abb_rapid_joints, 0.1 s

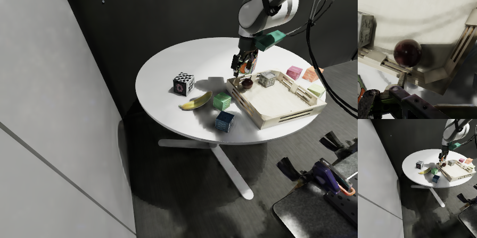R joints 1 35 0 -101 1 136 -13, 658 5 106, 0 0 -100, -24 97 0, 86. Camera 146 532 534, 65 -26 -71, -43 -90 -7
MoveAbsJ [0.7,35.4,-0.1,-101.4,0.9,136.3,-12.7], vmax, fine, tool0;
g_MoveTo 86.4;

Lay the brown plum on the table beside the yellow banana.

MoveAbsJ [1.1,35.4,-4.2,-101.6,4.3,135.9,1.9], vmax, fine, tool0;
g_MoveTo 86.8;
